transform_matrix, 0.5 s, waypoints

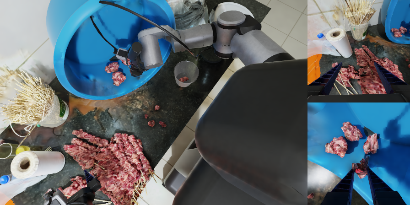R 496 -182 76, 41 3 -91, 33 -94 11, 38. L 342 329 208, 79 -19 -58, -26 -97 -4, 103. Camera 169 80 874, 18 -21 -96, -79 -62 -1
right matrix: 0.853 0.326 0.408 0.496 0.343 -0.939 0.033 -0.182 0.394 0.112 -0.912 0.076; gripper: 0.038
left matrix: 0.554 -0.256 0.792 0.342 -0.181 -0.966 -0.186 0.329 0.813 -0.041 -0.581 0.208; gripper: 0.103

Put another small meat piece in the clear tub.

right matrix: 0.851 0.333 0.407 0.493 0.349 -0.936 0.037 -0.181 0.393 0.111 -0.913 0.098; gripper: 0.056
